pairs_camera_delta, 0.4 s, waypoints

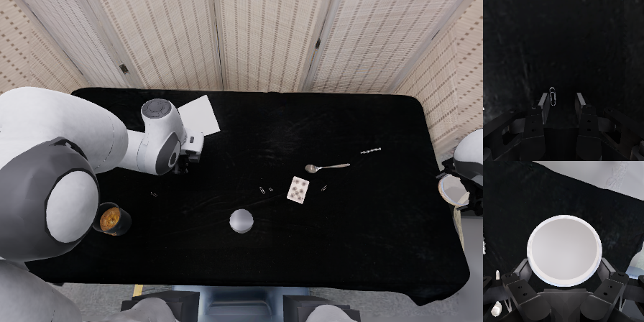R 547 80 677, 1 41 91, 28 87 -40, 81. L -197 13 909, 1 42 91, -10 90 -42, 33. Camera 861, -1 -41 -91

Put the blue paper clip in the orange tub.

R: position x=+0 y=+0 z=+0 rotation rx=+0.3 ry=-0.5 rz=-0.6 grip=-39 | L: position x=+4 y=-3 z=+23 rotation rx=+0.5 ry=-0.4 rz=-0.8 grip=+1
